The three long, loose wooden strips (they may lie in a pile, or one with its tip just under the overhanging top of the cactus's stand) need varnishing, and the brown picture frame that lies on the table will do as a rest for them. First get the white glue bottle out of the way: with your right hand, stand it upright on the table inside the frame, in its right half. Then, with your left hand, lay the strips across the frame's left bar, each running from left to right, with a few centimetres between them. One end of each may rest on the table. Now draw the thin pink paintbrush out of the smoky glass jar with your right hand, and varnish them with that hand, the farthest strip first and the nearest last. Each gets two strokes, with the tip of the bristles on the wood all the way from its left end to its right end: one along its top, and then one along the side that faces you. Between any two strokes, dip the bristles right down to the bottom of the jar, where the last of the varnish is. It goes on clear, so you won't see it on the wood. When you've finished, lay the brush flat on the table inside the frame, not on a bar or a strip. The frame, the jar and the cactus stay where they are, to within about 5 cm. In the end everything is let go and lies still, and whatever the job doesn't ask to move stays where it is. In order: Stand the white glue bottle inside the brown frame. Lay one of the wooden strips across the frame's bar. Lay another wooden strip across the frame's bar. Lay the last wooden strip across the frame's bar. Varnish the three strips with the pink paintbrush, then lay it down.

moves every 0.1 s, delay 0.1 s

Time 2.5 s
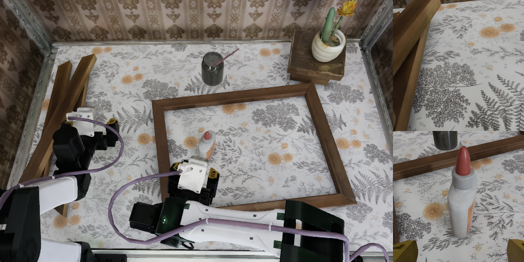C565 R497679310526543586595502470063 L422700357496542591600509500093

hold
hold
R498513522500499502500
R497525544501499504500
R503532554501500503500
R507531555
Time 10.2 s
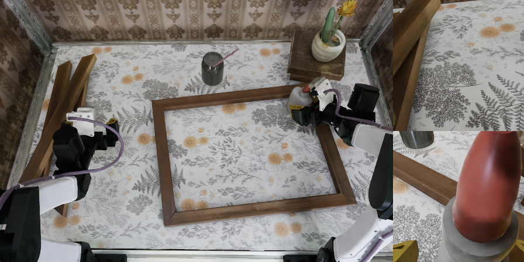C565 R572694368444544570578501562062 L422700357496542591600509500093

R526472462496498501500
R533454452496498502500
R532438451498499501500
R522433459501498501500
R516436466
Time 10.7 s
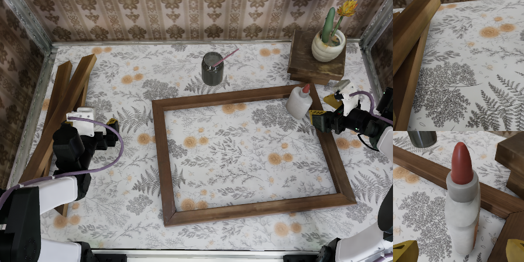C565 R583683357444546569579505561062 L422700357496542591600509500093

R512449477503499499500
R511460486504500498500
R504476490503500498500
R502483493503500499500
R501487493503500499500
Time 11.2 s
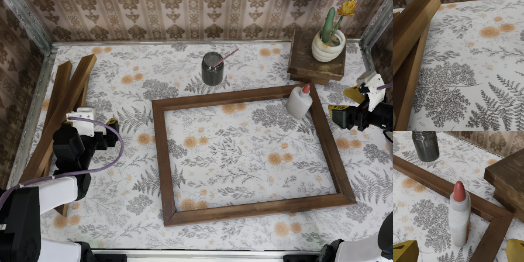C565 R588668352444545570579503561062 L422700357496542591600509500093

R501487494503500499500
R501487494503500499500
R502487495504500498500
R501487496504500498500
R501491497503500499500
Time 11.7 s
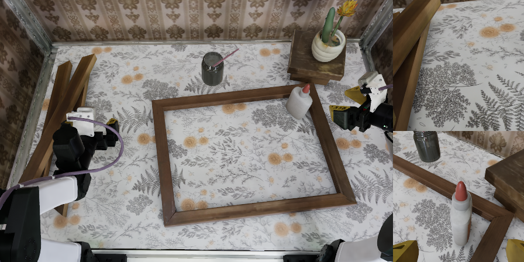C565 R588666351444544570579502561062 L422700357496542591600509500093

R500496499
hold
R500502500
hold
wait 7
L490504491485507500469
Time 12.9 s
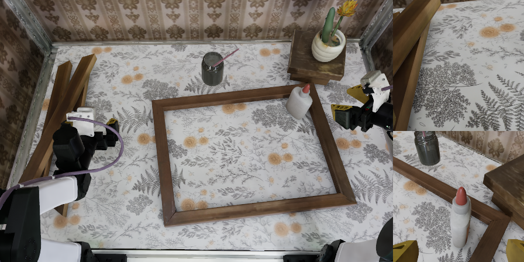C565 R588664351444543571579500562062 L422700357496542591600509500093

L480508483469515500469
L468491485467516500484
L469475489471518500500
L475478484472519499500
L476483480471518498500
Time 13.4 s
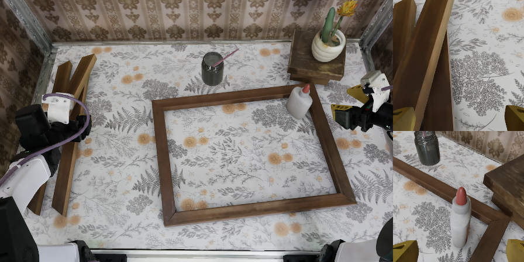C565 R588664351444543571579500562062 L406693357500563578599511491063

L475487483474515497500
L476490486476513497500
L483492491484510497500
L488490498492507498500
L498495497496505497500
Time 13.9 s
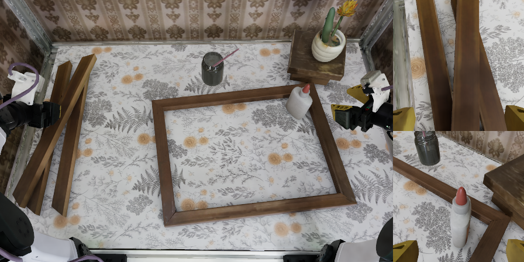C565 R588664351444543571579500562062 L391683357505577563597511479063

L502499497497504497500
L504501497498503496500
L504500499498503497500
L503499500499503497500
L503499500499503497500
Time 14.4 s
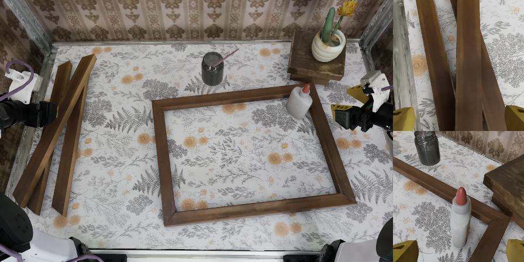C565 R588664351444543571579500562062 L391683356506579561597510477063

L502499500500502498500
L502499499
hold
hold
hold
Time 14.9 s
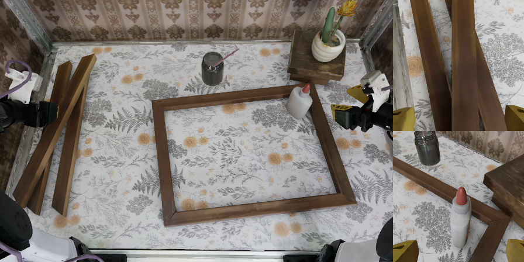C565 R588664350444543571579500562062 L392683356509579560597508475063

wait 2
L496518506503500501500
L493538512506500502500
L495554509504500501500
L498561504501500500500
L499545502501500501500
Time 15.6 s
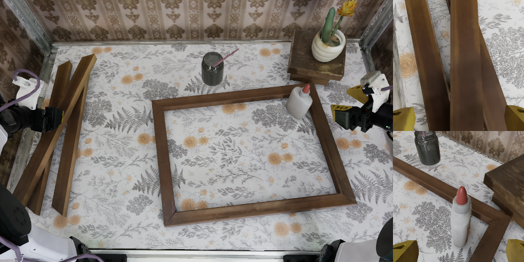C565 R588665350444543571579500562062 L391694357510579560597507475063

L499531503503500502500
L500520502502500501500
L501517500
L502514498
L502511497
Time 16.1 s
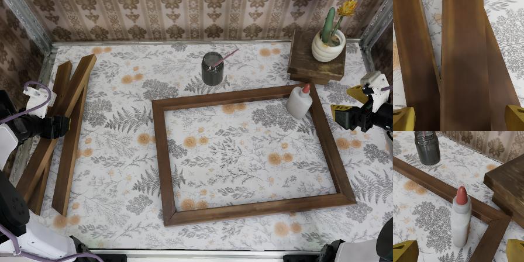C565 R588665350444543571579500562062 L391704357510579560597507475063

L502510497
L502509498
L502509497
L502510497
L502508497
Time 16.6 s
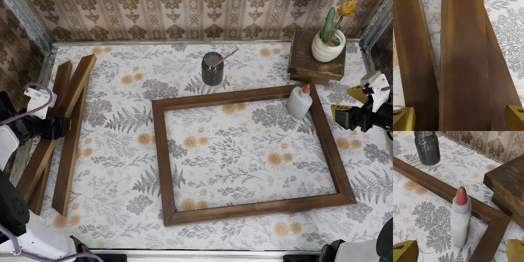C565 R588665350444543571579500562062 L391705357510579561597507475063

L501505499
hold
hold
hold
hold
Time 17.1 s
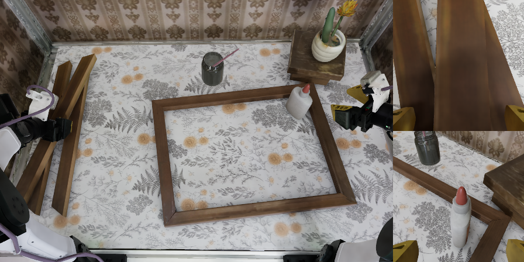C565 R588665350444543571579500562062 L391706356510579561597507475063

hold
L501501499499500500460
L501501500499500500460
L501501499499500500460
L500500500499500500466
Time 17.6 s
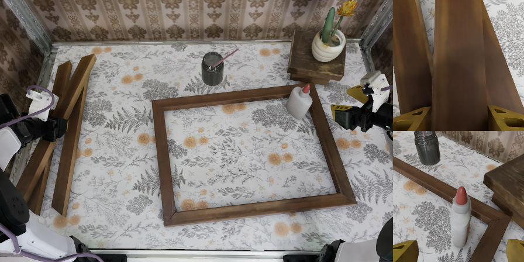C565 R588665350444543571579500562062 L391706356510579561597507475035

L500500500499500500466
L500500499499500500466
L506478492495501498490
L511455485492501496490
L529443486496508499490
L544437488502514503490
